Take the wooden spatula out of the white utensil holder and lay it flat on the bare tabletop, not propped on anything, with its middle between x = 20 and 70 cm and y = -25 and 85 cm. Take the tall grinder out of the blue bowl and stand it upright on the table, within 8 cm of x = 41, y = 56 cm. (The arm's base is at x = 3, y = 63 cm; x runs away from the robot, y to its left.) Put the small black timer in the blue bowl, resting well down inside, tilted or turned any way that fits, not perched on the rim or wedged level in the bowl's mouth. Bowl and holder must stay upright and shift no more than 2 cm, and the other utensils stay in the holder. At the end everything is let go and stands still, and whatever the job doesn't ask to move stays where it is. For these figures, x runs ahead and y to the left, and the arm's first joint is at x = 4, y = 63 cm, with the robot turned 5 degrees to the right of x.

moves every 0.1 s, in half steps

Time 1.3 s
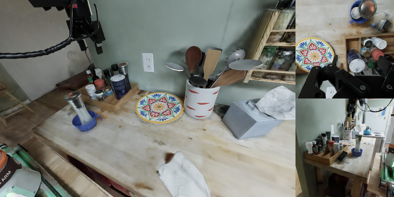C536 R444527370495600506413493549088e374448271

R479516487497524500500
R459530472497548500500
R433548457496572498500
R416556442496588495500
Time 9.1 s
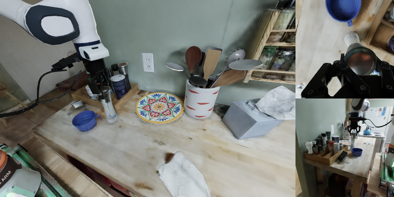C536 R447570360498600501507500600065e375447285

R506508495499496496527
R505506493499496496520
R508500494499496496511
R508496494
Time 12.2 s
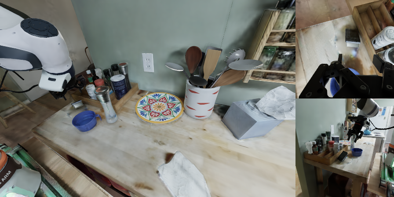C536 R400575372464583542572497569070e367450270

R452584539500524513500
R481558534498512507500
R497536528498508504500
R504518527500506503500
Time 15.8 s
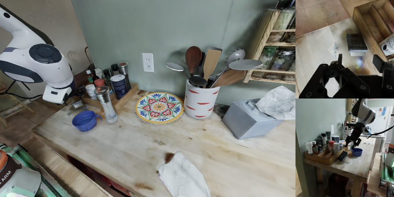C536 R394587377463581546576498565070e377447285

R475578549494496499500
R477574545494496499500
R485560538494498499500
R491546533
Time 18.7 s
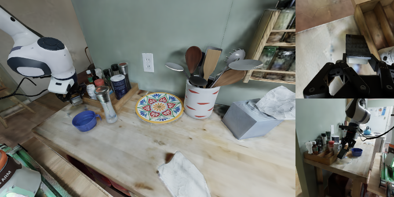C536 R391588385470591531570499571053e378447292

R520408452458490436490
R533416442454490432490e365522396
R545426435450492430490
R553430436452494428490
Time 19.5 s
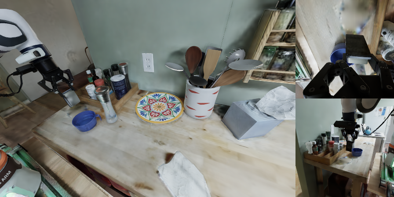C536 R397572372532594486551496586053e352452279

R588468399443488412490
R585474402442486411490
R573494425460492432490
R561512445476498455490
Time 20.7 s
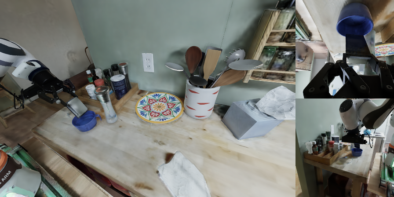C536 R409573357569565467543501590053e344455286

R508496491
R502496496
hold
hold
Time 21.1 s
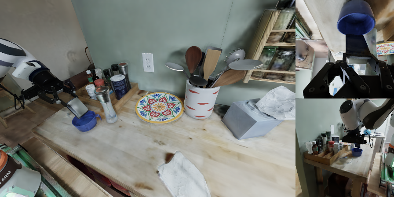C536 R410573356569564466543501590053e344455287

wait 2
R503526500
R506556501
R506576501
R503588503
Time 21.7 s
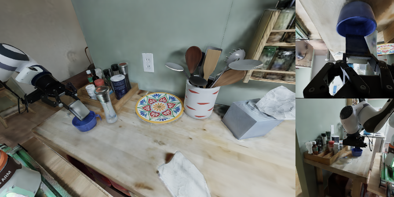C536 R411578355572561466543500590053e345455292

R500580503501502507490
R495568504502502509490
R494550508504502507490
R492536512504500507490
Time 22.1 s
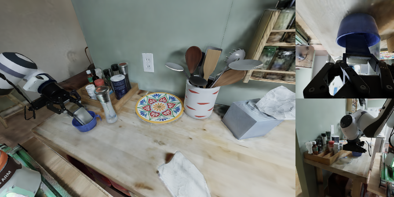C536 R411587354571561465544501590053e348455301

R492522512504500505515
R493514514504500505515
R493510514504500505515
R495510512504500505508
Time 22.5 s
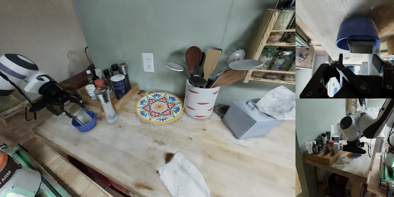C536 R411588354571561465544501590068e348455302

R496508511
R496508511
R496508508
R497506505
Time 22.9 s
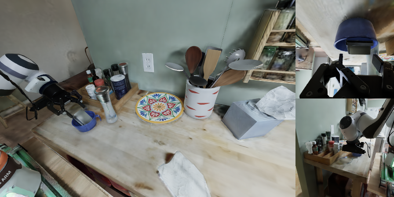C536 R411589356570562466544500590068e348455303

R497504503
R497502500
hold
hold
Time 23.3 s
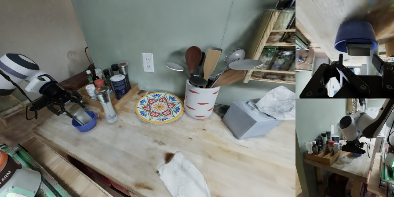C536 R410589356569563466544501590068e349455303

hold
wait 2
R494464502
R489428506
R487394506502498509500
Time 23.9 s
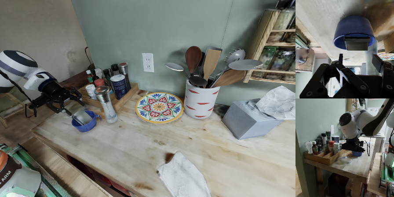C536 R410585357569564466544499590068e350454298

R485376504503498516500
R493358501516498541500
R503344500530496561500
R525332495541496578500e471542285
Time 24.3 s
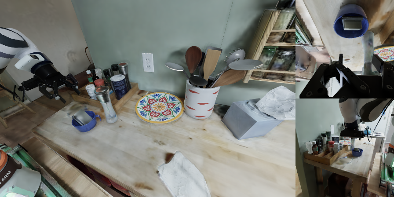C536 R411567359556577469546502589068e350453280

R541328490548494587500e489542310
R562334488550492589500e509530360
R574348489548490587500
R559380496540490571500
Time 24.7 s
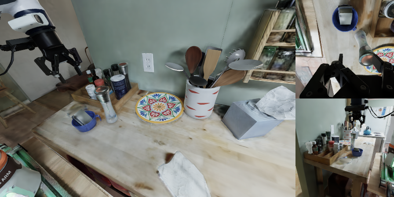C536 R425544356520597489547500588068e352456262

R539410507531490557500
R510448515518490537500
R490472519509492524500
R478484518504492515500
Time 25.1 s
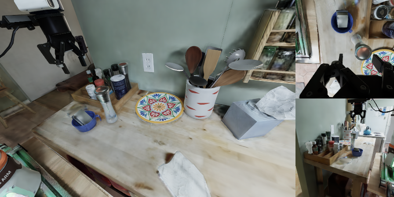C536 R431537356504600498546500589068e356454261

R474488516505492512500
R475486513505492509500
R475484513505492509500
R479486509505494506500
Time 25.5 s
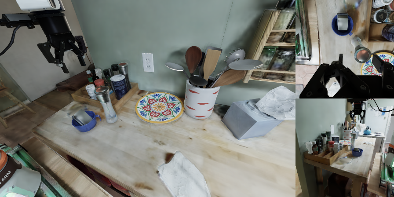C536 R430536357501600499544500590068e357454262

R485490507504496505500
R491494502
R494498499
hold
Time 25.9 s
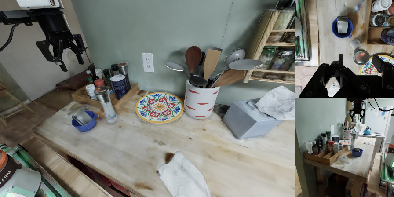C536 R428535358499600500543500590068e357454262

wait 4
R500504497
R500504497
R500504497
R500504497
R500504497
hold
hold
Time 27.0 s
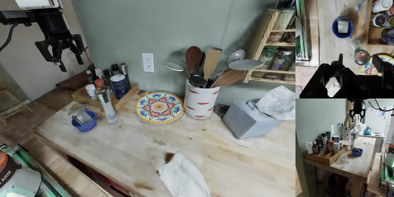C536 R428535357499600500543500590068e357454261

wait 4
R505498503e501498502
R510496510502496499500e504496507
R521490516504492499500e507492515
R536484528506486498500e514488527
R553476539509478498500e522482539
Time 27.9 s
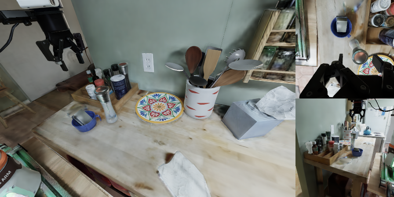C536 R429534358501600502540498592068e357454262

R570470551512474498500e532476554
R588466560512470498500e542470569
R604464567513466497500e552466582
R621464571513462497500e561466590
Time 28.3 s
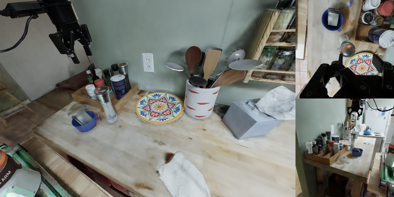C536 R439529365503599510526490596068e360452267

R635464573513458494500e570468595
R649466571514456491500e580470597
R661466570514454489500e588474598
R671468564514454486500e594480596
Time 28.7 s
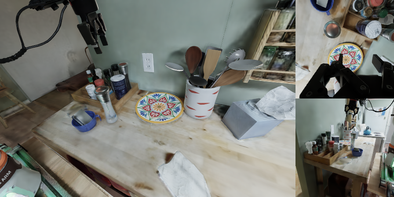C536 R458524372506598519505481598068e368448277

R682470558514452483500e600486594
R691474550512452480500e606492591
R698478539511452475500e612498586
R702482531508454472500e616504581
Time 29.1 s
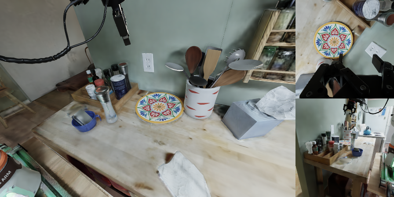C536 R484519377513595528481475595068e380447287

R704488521507454471500e618512574
R705492510504456471500e618518568
R703494501502458467500e619522563
R700498491499460467500e617528557
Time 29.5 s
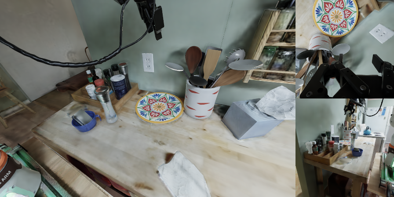C536 R511517376521592533459477588068e393448294

R691502483497462468500e613532549
R681504478496464470500e608536540
R669506472496466470500e603538534
R656508473494470471500e595538528
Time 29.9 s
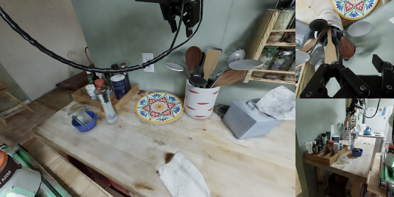C536 R534517369530589535443487581068e405452299

R639510474494472474500e587538521
R622510478494476477500e576536517
R603510483496480480500e568532514
R584508488497482484500e556528511
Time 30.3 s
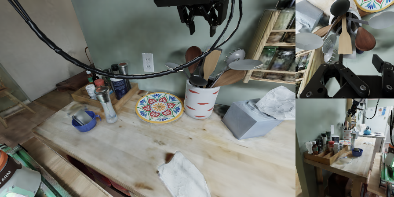C536 R549518364536586535434496575068e413455300

R563506495498486488500e543522508
R544504503498490491500e534518506
R534504506501494494500
R526504507499494496500
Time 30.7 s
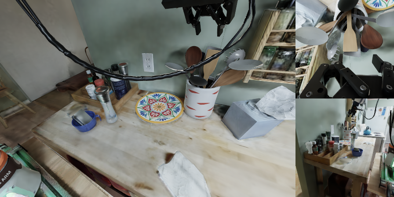C536 R552518363537585536432499574068e416456301

R522506505500494497500
R522506505500494497500
R521508503
R521508503
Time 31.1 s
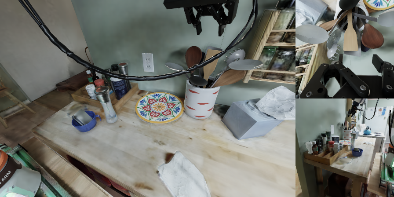C536 R554518363538585536431500572068e417457301

R515506503
R508502504
R503498503
R497496503
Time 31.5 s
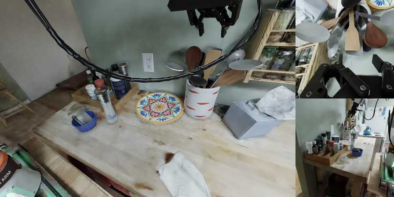C536 R556519364538585537430500572068e419458301

R496496501
R496498498
R496500498
R496500498
R496500498
R496500498
R496500498
R496500498
R496500498
R496500498
R496500498
R496500498
R496500498
R496500498
R496500498
R509526508
R524552519
R533570527
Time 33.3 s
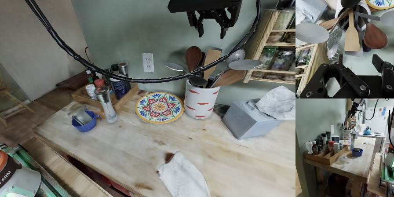C536 R556521364537585537430499572068e420459302

R542580535
R542570535
R539556535
R533530527
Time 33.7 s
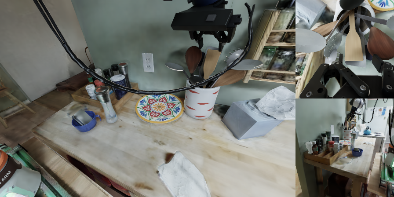C536 R559532367537586536431499572068e424462304

R529510523
R525500518
R523498515
R521500516
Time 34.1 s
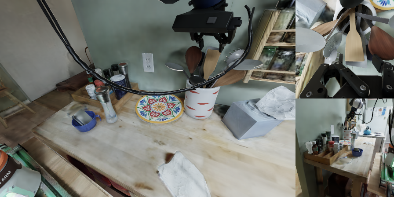C536 R560532368537585536431499572068e425463304

R520502515
R519504513
R513504510
R509502505
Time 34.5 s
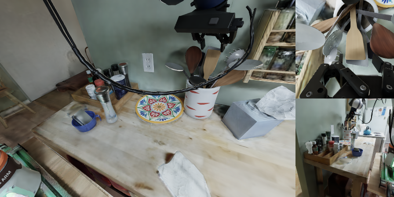C536 R562532369537585537430499572068e427464305

R504500502
hold
hold
R496498498
